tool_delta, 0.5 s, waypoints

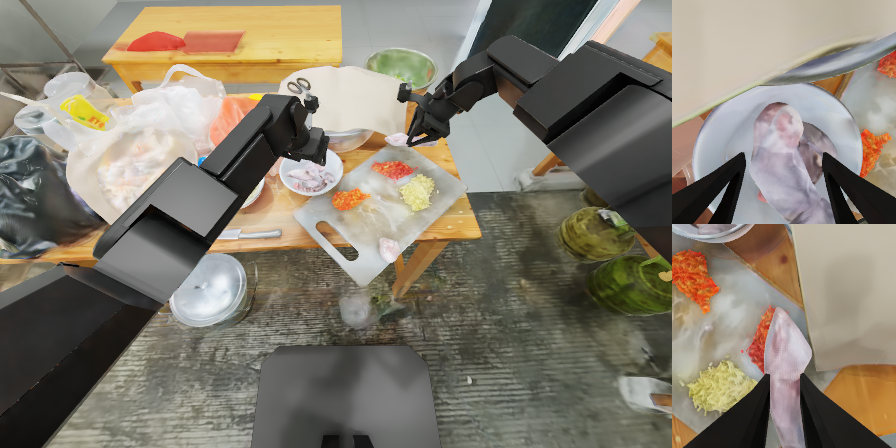R 183 441 496, -43 90 8, 17 -1 98, 23. L -64 467 455, 23 95 22, 92 -14 -36, 66. Base. Camera 546, 0 87 50, 100 0 0

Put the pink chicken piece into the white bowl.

R500500500500502499491 L498500509500500500499 B500500500
